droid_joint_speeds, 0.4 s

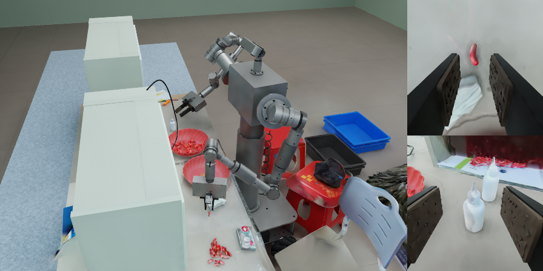R joints 38 -65 -102 -136 -66 16 99, 257 -387 111, 89 23 -39, 24 -97 -1, 48. L joints 68 109 -88 -113 -7 128 -89, 349 376 54, 0 -1 -100, 89 -45 1, 24. Camera 780 1471 1255, -28 -77 -56, -94 35 0

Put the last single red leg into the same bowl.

[0.00, 0.00, 0.00, 0.00, 0.00, 0.00, 0.00, 0.39, 0.05, 0.01, 0.03, 0.03, 0.05, -0.08, -0.01, 0.68]
